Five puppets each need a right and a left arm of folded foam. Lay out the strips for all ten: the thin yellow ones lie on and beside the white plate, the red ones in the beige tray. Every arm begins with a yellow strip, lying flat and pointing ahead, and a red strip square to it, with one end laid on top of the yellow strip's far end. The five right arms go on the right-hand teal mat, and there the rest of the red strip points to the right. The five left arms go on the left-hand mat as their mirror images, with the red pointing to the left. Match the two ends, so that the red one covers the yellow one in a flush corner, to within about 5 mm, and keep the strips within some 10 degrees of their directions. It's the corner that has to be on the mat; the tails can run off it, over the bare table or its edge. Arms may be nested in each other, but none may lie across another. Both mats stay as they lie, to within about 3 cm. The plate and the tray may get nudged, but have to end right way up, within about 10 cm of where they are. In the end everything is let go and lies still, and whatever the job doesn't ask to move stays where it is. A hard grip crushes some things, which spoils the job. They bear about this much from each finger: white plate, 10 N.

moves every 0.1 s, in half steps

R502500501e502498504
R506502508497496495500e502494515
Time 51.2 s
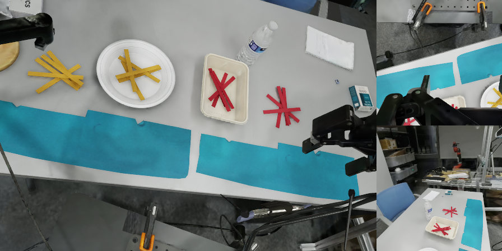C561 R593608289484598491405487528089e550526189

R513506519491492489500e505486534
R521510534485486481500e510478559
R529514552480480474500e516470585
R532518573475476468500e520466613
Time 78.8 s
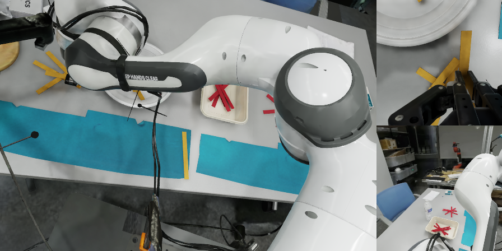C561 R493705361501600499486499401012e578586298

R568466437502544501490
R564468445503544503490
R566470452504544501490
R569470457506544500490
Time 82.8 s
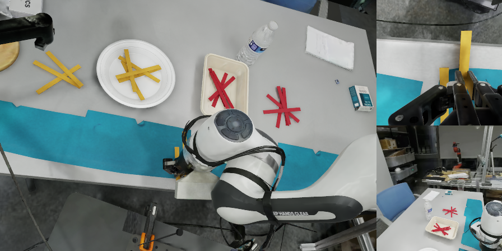C561 R565715308500600498400500495011e616560258

R494498532
R494498516
R496498505
hold
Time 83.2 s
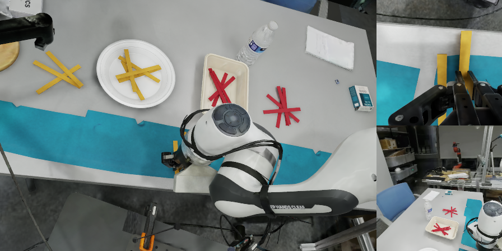C561 R564715312500600500400500494011e616561260

R502498494
R502498494
R504498495
R504498495
R504498495
R502498494
R501498496
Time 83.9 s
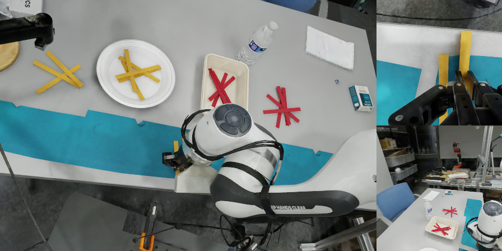C561 R564715312500600500400500494011e616561260

R498498496
R497498497
R497498497
hold
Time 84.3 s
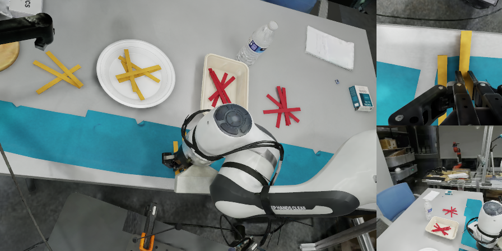C561 R564714311499600500400499494011e616561259

hold
hold
hold
R503500500501500498514
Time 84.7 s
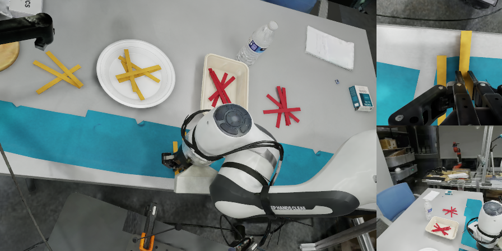C561 R564714311499600500400499494011e616561259

R503500500501500498510
R503498500501500498510
hold
R503478500
